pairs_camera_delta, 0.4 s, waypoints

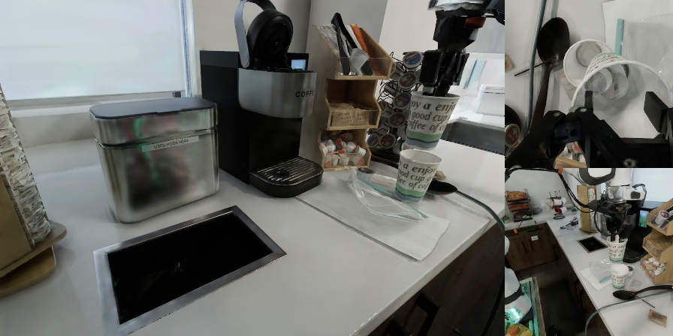R 380 -142 545, -4 90 42, -82 21 -53, 55. Camera 334, 3 -91 -42

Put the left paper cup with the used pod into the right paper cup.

position x=+4 y=-2 z=+3 rotation rx=-0.3 ry=+0.5 rz=-1.0 grip=+1
